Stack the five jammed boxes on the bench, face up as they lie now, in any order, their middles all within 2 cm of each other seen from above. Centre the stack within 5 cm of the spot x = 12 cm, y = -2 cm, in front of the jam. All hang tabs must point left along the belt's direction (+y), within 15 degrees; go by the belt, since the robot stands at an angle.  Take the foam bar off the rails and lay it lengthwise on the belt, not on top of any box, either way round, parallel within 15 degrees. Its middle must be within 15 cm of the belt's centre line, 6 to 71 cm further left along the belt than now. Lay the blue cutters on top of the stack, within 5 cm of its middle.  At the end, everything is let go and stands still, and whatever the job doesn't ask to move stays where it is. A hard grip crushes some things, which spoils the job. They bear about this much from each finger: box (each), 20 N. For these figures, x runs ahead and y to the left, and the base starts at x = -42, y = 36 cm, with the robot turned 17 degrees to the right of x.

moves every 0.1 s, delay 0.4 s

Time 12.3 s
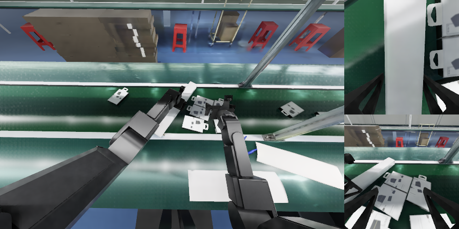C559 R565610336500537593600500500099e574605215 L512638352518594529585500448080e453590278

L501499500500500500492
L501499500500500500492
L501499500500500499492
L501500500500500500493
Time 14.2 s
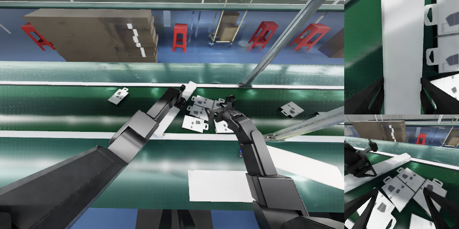C559 R561610332459543581590504544099e597597220 L512634351517595527585500447062e451590278

R519507501496451488500 L430499493501526501500
R513500503497452491500e507410597 L422497495502527502500
R508495494499446490500e498390597 L421496496502526502500
R521502483504434483500e484389591 L424499494501526502500
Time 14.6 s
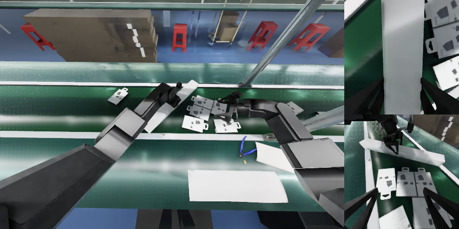C559 R565610326421556527530497595099e623575245 L502629349524594523573498432062e438586279

R529500476504421482500e469395586 L421504492499526502500
R535497472506410481500e460404578 L428508494498523502500
R538493468507402481500e455413568 L434510497499519503500
R537491466507398481500e456424555 L457519496498512501500
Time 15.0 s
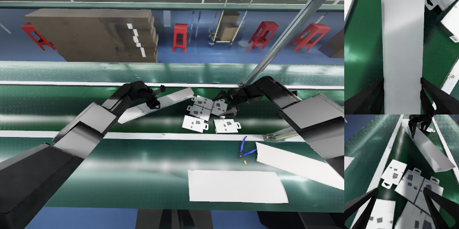C559 R564612329422562489482495598099e623555273 L475627345533593514537501407062e414575278

R535491467507399482500e461436542 L474526496498506500500
R530491472507409487500e473449526 L489526496498503500500
R516493478506427494500 L497520497e504494509
R506498481506441502500 L500511501e503493508
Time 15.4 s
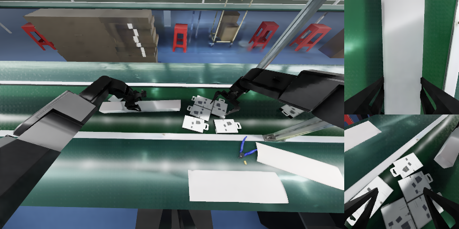C559 R569614327452576457424489564099e617534291 L449629343535594503503502400062e402563280

R502499484506444506500 L499507500
R503500486505445507500 L501505500
R507503486503447507500e523500484 L500505500
R507516485501454507500e523514483 L500503501
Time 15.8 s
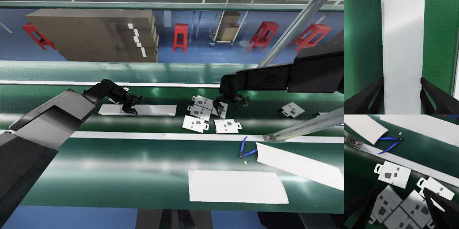C559 R579612321523587455410501456099e608517300 L444638342535594500499500400062e402560282

R502529483498463510500 L500502501
R500538484497475505500
R501539487497486502500e503534496
R502541490498493500500e502540495
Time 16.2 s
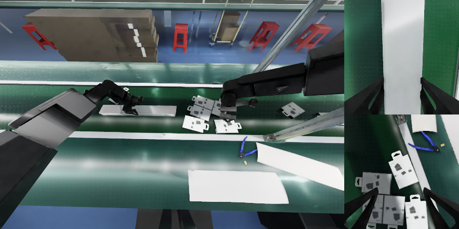C559 R581613319539592492471504405099e611514298 L444639342535594500499500400062e403559284

R499541494 Le500494504
R501527501 Le499494504
R498518503
R496510501
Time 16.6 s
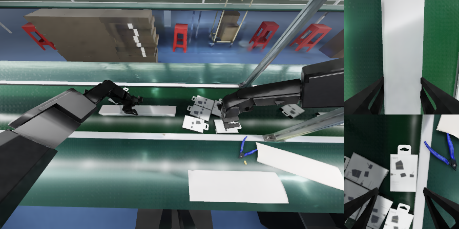C559 R582626315534594502505501400099e614522295 L443639342535594500500500400062e403559284

R498507499
R498504499e501506498 L501501498
R497504499 L501502498
R498504498 L500501498
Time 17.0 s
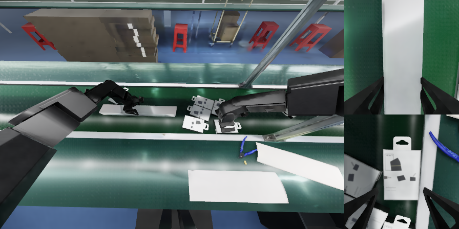C559 R583636315534594502503501400099e613530295 L444639342534594500499500400062e403558285

R500503498 L498502499
R500502499 L498502498
R499502499
hold
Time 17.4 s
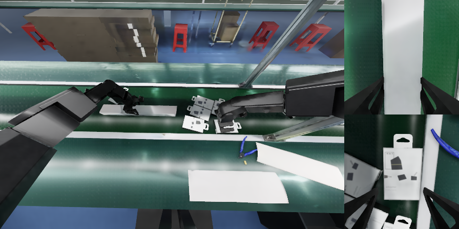C559 R582636315534594502503501400099e613532295 L445639342535594500499500400062e403558285

hold
hold
hold
R501503499499501500500
